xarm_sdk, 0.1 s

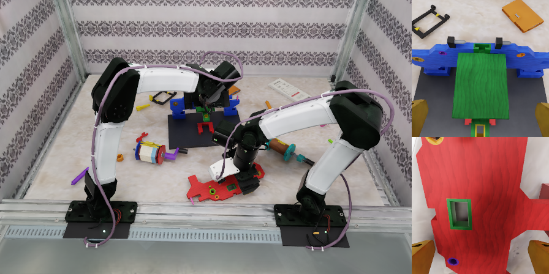R 115 -99 36, 18 10 -98, 88 43 20, 81. L 355 6 151, 72 9 -69, 13 -99 1, 92. Camera -534 -14 820, 73 2 -69, 2 -100 0
right.set_servo_cartesian([115.4, -98.9, 35.9, 168.2, -0.6, 116.4])
right.set_gripper_position(740)
left.set_servo_cartesian([354.9, 6.3, 150.6, 179.1, -46.6, 8.2])
left.set_gripper_position(838)

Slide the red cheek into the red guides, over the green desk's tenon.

right.set_servo_cartesian([113.9, -108.3, 23.4, 169.7, 0.3, 116.4])
left.set_servo_cartesian([354.8, 6.4, 150.7, 179.3, -46.5, 8.2])
left.set_gripper_position(849)
